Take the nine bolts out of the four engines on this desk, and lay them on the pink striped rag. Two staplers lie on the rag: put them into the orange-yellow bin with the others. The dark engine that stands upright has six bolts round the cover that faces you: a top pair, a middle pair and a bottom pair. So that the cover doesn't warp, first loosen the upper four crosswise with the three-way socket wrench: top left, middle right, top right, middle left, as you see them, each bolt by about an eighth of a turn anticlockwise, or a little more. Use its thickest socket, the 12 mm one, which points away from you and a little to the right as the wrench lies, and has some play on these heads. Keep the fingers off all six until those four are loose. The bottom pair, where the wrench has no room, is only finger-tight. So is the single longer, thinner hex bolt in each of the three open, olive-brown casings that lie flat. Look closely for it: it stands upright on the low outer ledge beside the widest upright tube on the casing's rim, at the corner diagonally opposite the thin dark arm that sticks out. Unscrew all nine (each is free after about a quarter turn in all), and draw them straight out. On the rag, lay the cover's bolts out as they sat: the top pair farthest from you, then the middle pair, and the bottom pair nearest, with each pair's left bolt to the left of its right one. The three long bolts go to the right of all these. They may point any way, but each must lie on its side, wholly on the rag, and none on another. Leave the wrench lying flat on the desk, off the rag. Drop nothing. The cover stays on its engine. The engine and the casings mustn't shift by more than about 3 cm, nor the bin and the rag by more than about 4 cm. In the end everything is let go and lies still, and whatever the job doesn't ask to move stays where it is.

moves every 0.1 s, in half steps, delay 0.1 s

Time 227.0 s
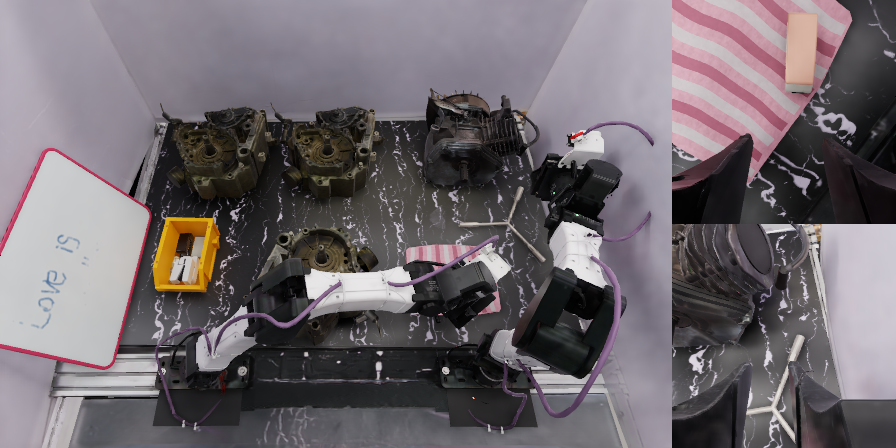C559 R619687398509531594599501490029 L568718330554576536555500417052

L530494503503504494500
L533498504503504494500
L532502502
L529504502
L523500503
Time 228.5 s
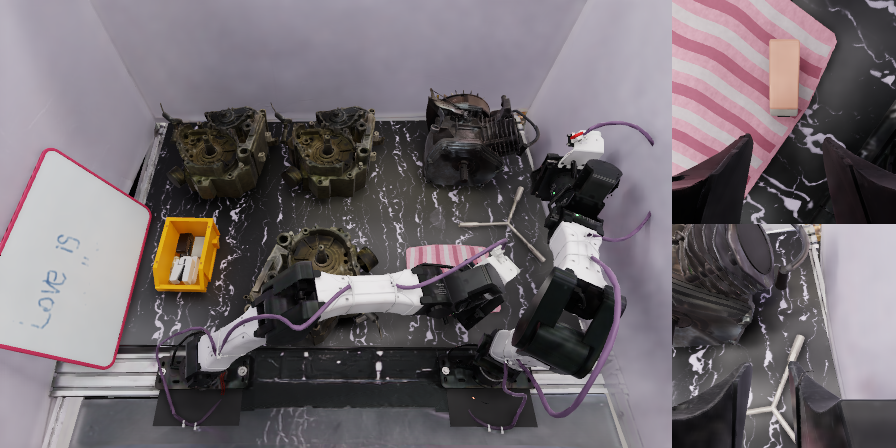C559 R619687398509531594599501490029 L574719330557574536554500416052

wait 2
L503506505
L509510507498502501500
L518522515498504501494
L524532516499506503494
L519534517
L514532520
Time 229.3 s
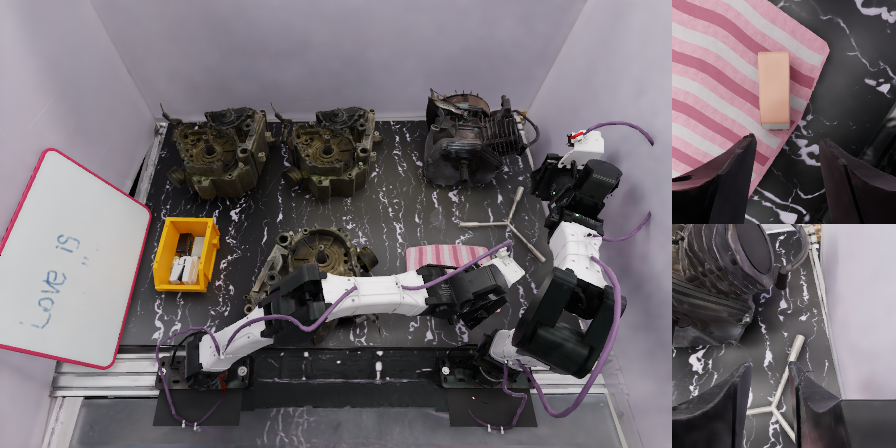C559 R619687398509531594599501490029 L578722331559574534551499414047

L507526519
L505518520500500500500
L504514519
L505510516
L506512515
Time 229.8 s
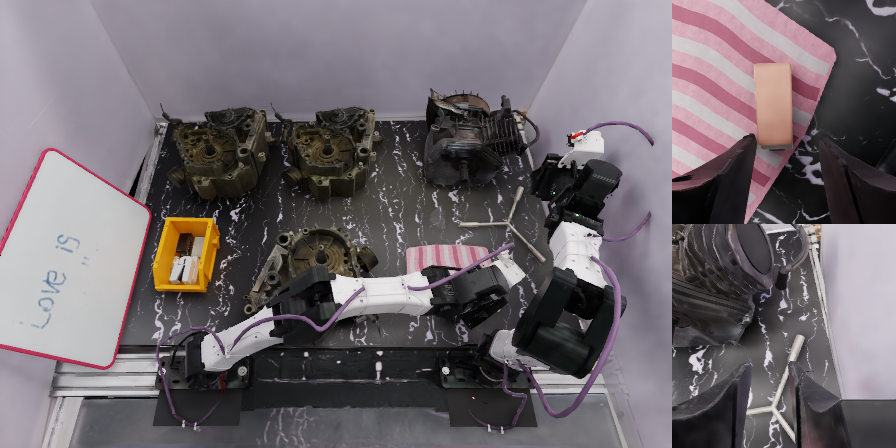C559 R619687398509531594599501490029 L579727332558574534550500414047

L506514515
L506514515
L504510514
L501504513
L501498513
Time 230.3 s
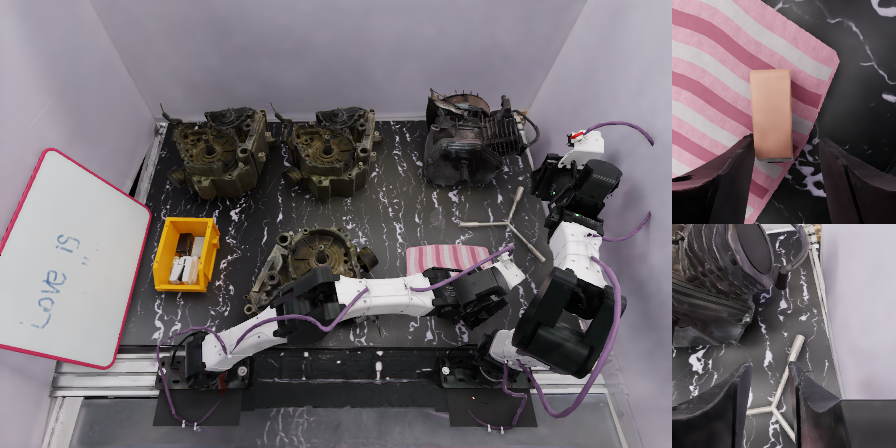C559 R619687398509531594599501490029 L580730333558574534550500413047

L501496513
L501496513
L498498513
L497500511
L498500508
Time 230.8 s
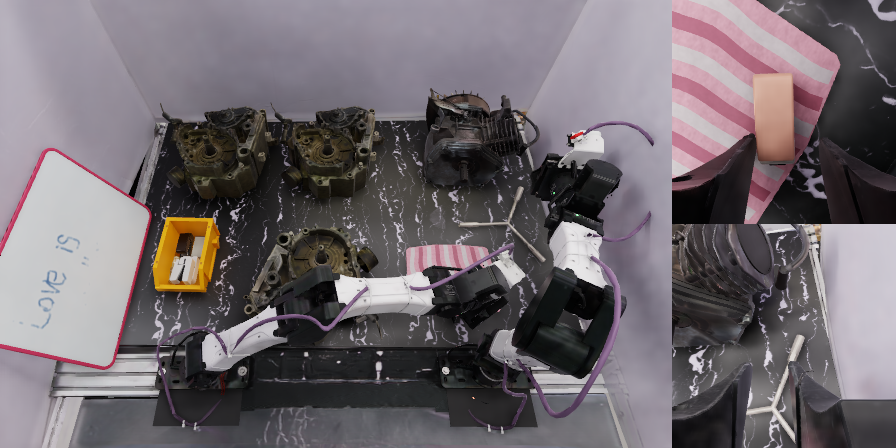C559 R619687398509531594599501490029 L580729334558574534551500414047

hold
hold
hold
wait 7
L500502496500502500463
L499502498500502500463
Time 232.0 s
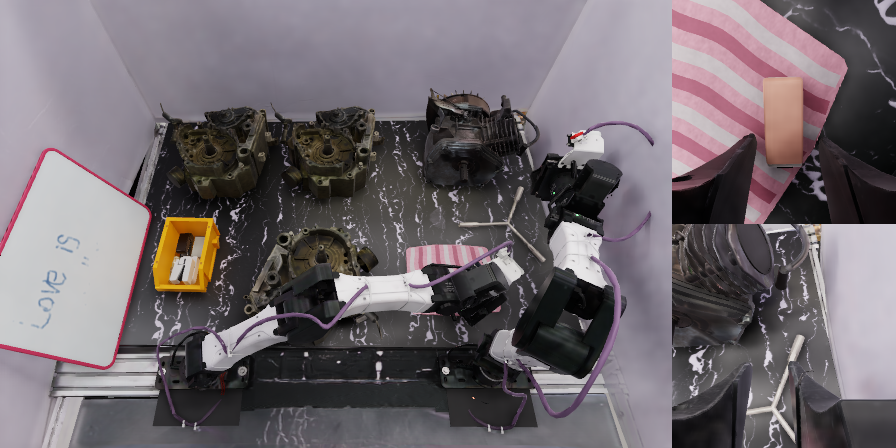C559 R619687398509531594599501490029 L580729335558574534551500414037

L499502498500502500473
L499502498500500500486
L499502498500500500486
L499502498500500500486
hold
hold
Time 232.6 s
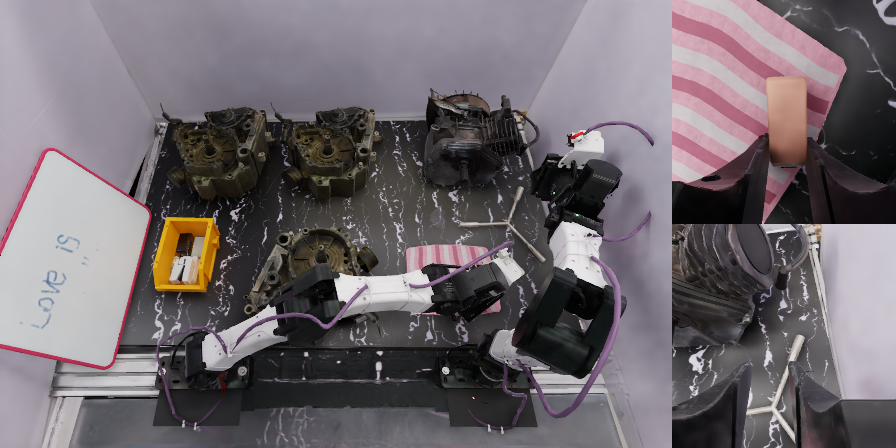C559 R619687398509531594599501490029 L581729335559573534550500414025

hold
L497502499
L496502500
L496502500
L495502499
L496502498
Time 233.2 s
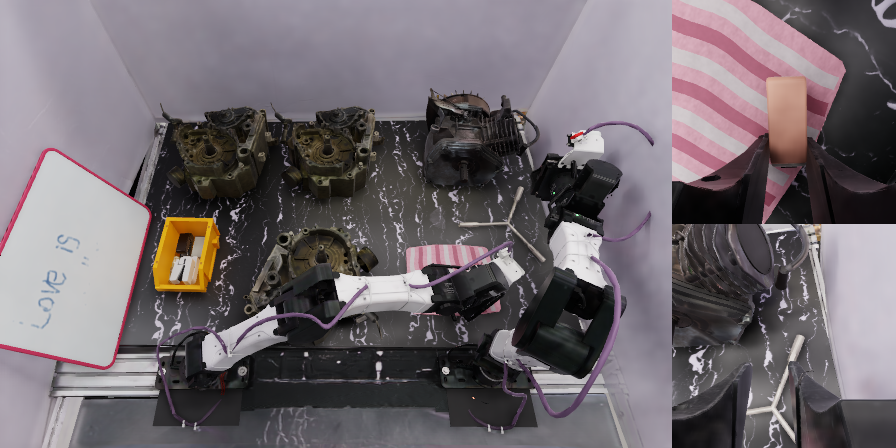C559 R619687398509531594599501490029 L581729335559573534550499414025

L496502498
L495502499
L496502500
L496502500
L495502499
L492488498
L487476498
L474450499
L460424498
L455410499
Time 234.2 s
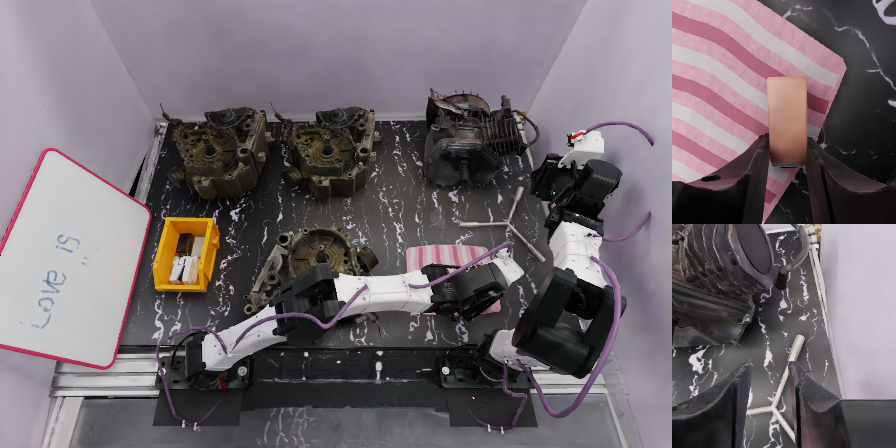C559 R619687398509531594599501490029 L578729334557575533550500414025

L454390504
L458374511503496489490
L454370516505494488490
L466386520504494486490
L460396526505492488490
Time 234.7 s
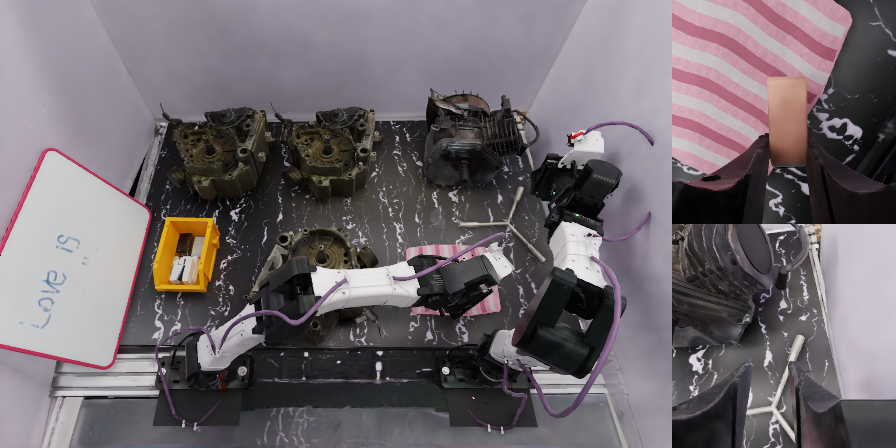C559 R619687398509531594599501490029 L568715332555577532550501414025

L449408528503488489490
L434412530502486492490
L447416529504486491490
L448404531505484488490
L447402532504482486490
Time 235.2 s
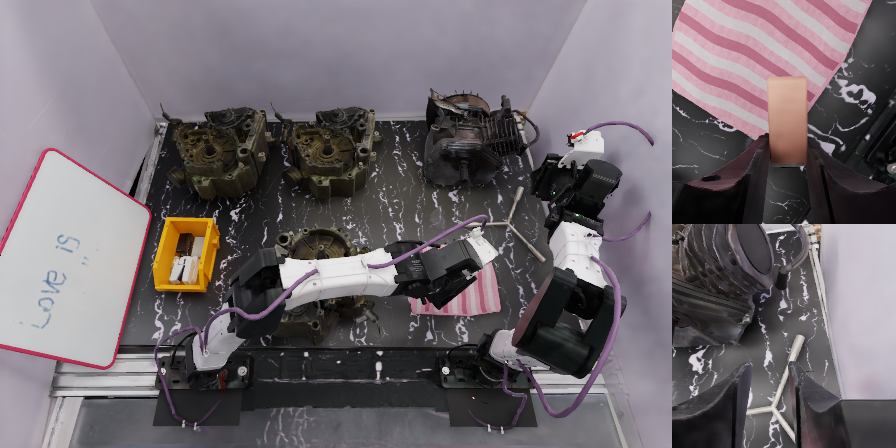C559 R619687398509531594599501490029 L558706335553578534554501416025

L433406533503480489490
L444418531504482491490
L440418533506482490490
L438422532506480490490
L423424531505480492490
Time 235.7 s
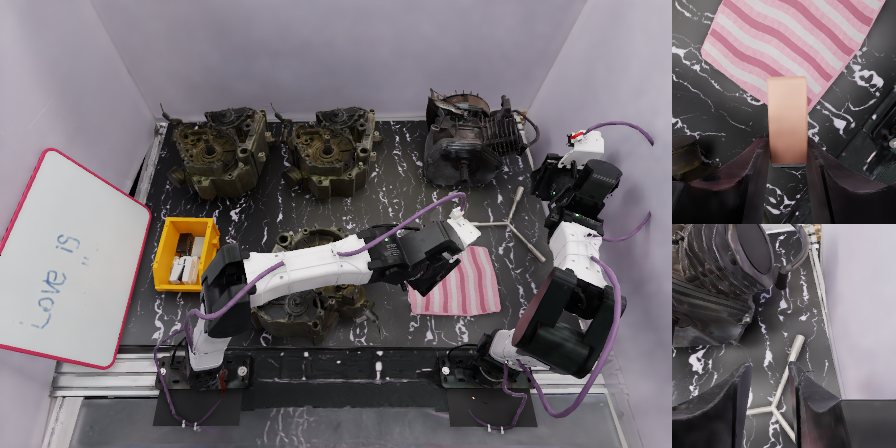C559 R619687398509531594599501490029 L546696337551578537559500419025

L438428532505480492490
L435426536507480491490
L430432535507478491490
L418438534505478492490
L431444532505480492490
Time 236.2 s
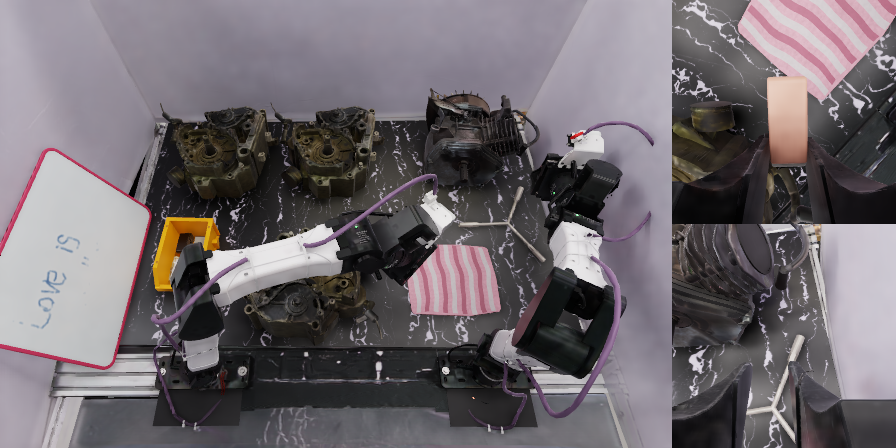C559 R619687398509531594599501490029 L531688341547578541566500425025

L430444535505478492490
L428450536505478492490
L415458537504476495490
L429462533504478495490
L427460534506478494490
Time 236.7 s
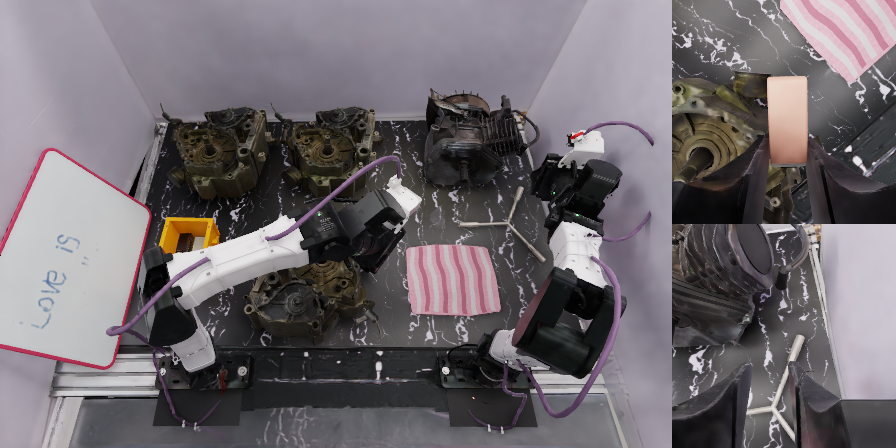C559 R619687398509531594599501490029 L518683345543578545573500432025

L426462532506478494490
L412470536506476494490
L426472532506478494490
L427472534506478494490
L429476533506480494490
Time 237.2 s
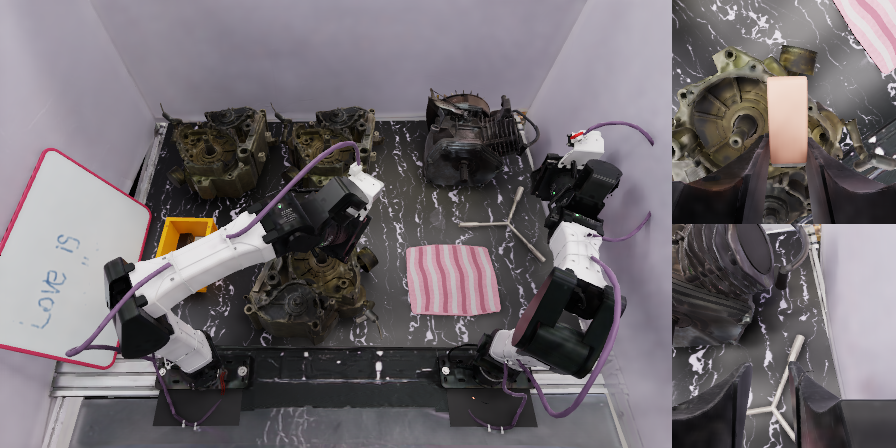C559 R619687398509531594599501490029 L504680349538578550580499440025

L417484537505478497490
L431484532505480497490
R500508500500502500500 L431480529507484496490
R501514502500504500500 L431482529506484494490
R501522502500508500500 L417488533505482497490
